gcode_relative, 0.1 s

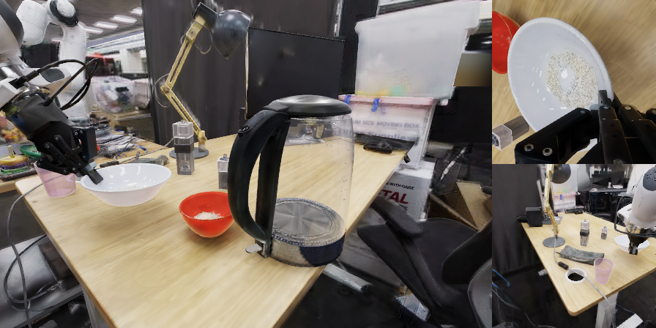R 379 23 84, 25 -51 -83, -37 74 -56, 4. Camera 126 -435 268, 85 43 -32, 46 -89 2

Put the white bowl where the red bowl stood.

G91 G1 X-14.4 Y-21.0 Z-5.9 A0.1 B0.1 C-5.9 S0.0
